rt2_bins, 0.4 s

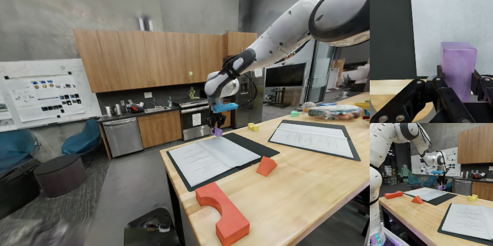R 673 -56 68, 0 -1 -100, 22 98 -1, 31. Camera 152 499 369, 81 -51 -30, -56 -82 -10

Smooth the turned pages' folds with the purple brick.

0 108 95 126 127 128 126 255
